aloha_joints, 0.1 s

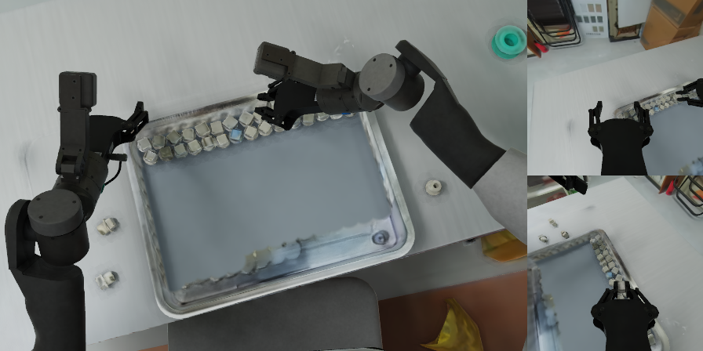R joints 47 32 -63 -80 25 32 40, 476 -4 117, 20 67 -72, 96 -27 1, 16. L joints 8 16 0 -125 -19 62 1, 462 221 200, 79 -13 -60, -17 -99 -1, 72. Camera 127 22 1134, 22 -2 -98, -8 -100 0
[0.144, 0.284, -0.007, -2.190, -0.335, 1.086, 0.021, 1.00, 0.817, 0.553, -1.096, -1.402, 0.445, 0.562, 0.700, 0.22]

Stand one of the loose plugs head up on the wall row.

[0.144, 0.284, -0.007, -2.190, -0.335, 1.086, 0.021, 1.00, 0.723, 0.505, -1.037, -1.366, 0.433, 0.455, 0.668, 0.00]
